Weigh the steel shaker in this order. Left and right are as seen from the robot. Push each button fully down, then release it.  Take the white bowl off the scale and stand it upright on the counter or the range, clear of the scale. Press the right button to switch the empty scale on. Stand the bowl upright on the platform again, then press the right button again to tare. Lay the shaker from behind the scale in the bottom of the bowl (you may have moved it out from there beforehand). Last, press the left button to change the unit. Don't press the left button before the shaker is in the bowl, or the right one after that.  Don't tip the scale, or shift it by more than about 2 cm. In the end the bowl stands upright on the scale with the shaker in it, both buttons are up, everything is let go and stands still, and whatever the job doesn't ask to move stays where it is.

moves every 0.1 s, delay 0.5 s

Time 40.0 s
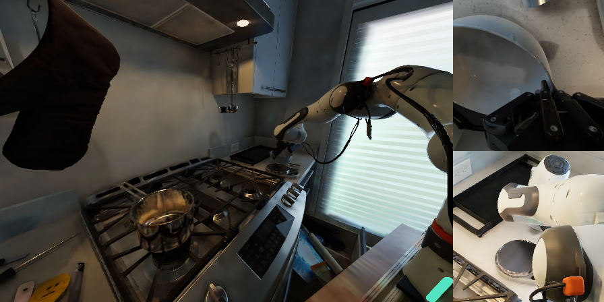C516 R589594523479589541425512435006e617494388

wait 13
R501500498
R500500498
R500501498
hold
hold
hold
hold
hold
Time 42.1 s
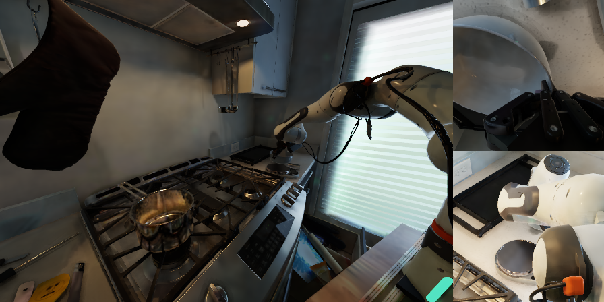C516 R589594523479589541425512435006e617494388

R499482500
R499466500
R494451488
R488443474
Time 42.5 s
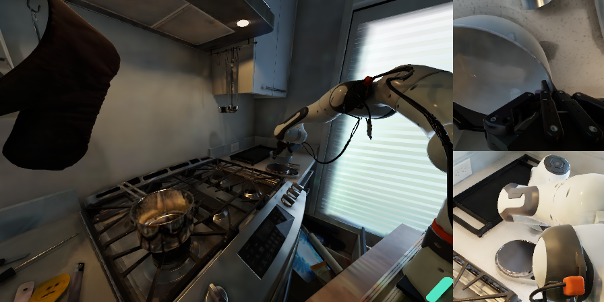C516 R589594522479589541425512435006e617493388

R479457452
R472473434497501501495
R467489423497502501495
R466499417498503501495
R467501416498503501495
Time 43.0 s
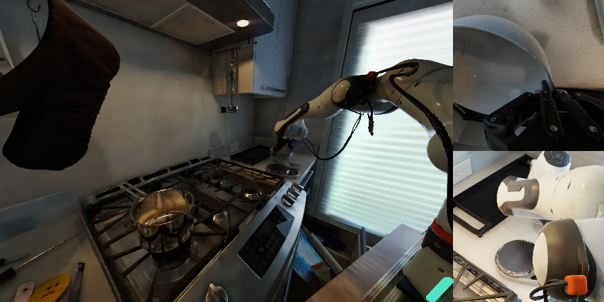C516 R589585523479588543425514435006e617488386

R468499417499503501495
R469496419499504502495
R470494421500504502495
R475497433500504502495
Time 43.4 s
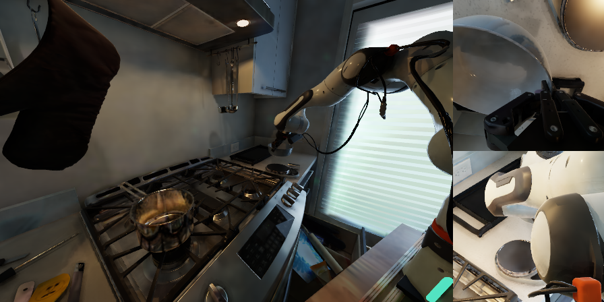C516 R581576509479588541427514433006e616471378

R480500446500504501495
R489507468500504501495
R496512486500504501495
R500513499500504502495
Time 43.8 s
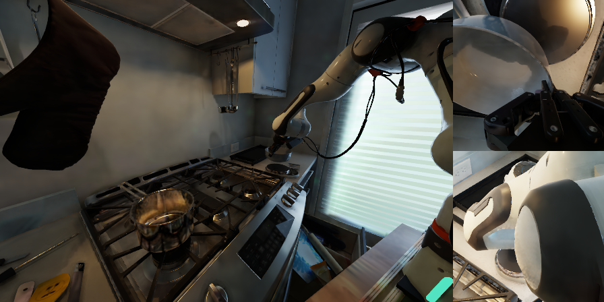C516 R570578486479589541427513433006e612459369

R501512506501504502495
R499509509501504502495
R498506510501504502495
R497504511501503502495
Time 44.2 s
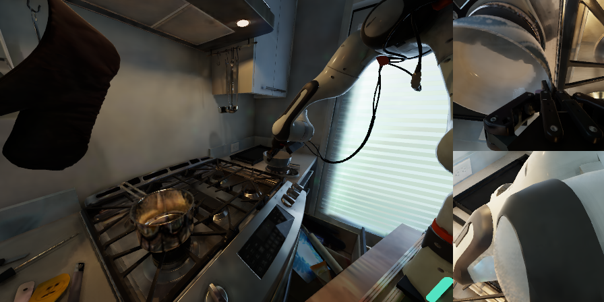C516 R563579469479589540427513433006e609453361

R496503511501503502495
R496503511501503502495
R496503510501503502495
R495503510500503502495
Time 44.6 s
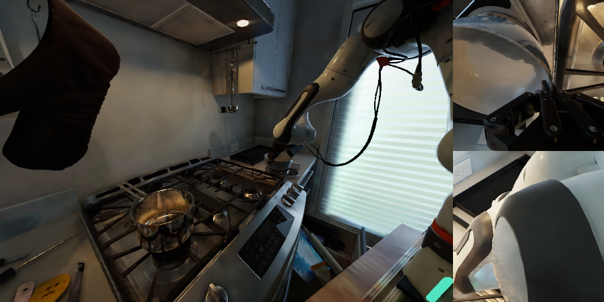C516 R565582467479589540427513433006e608453361

R495502509
R495501508500501501538
R497500505500500500538
R498500502500500500535
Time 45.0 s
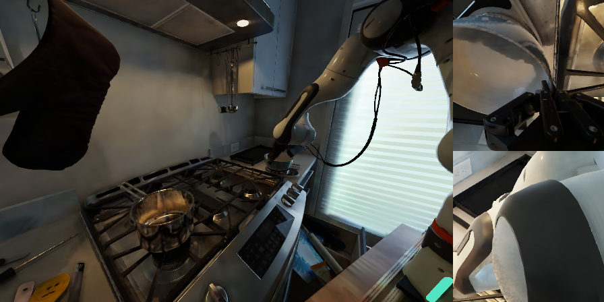C516 R565582467479589540426513434006e608453362

R500501499500500500524
R501502498499500500515
R501501498499500500505
R501501498
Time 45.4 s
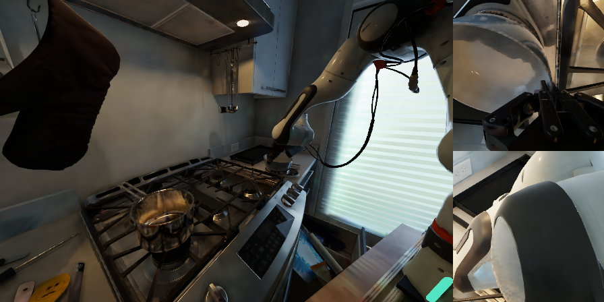C516 R564583469479589541425512435014e608455363

R501500498
R501500498
R501500498
R501500498
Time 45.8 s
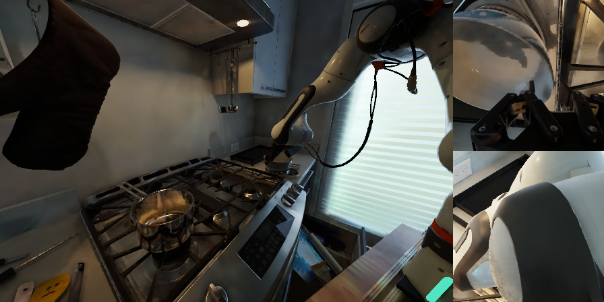C516 R563583470479588542425512435043e607455364

R501500498
R501500498
R501500498
R501500498
R501500498
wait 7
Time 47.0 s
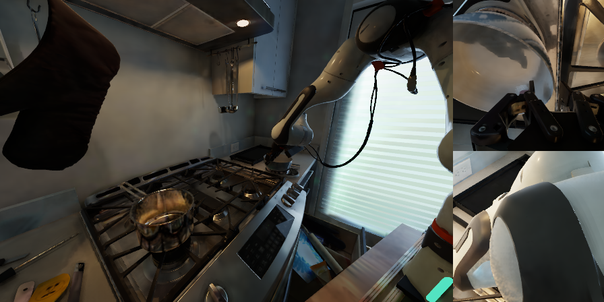C516 R564583469479589541425512435044e608455364

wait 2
R502482495500496500500
R504464491500493501500
R517446489499489501500
R530435487499486501500
R555451493499484501500
R573472498499482501500
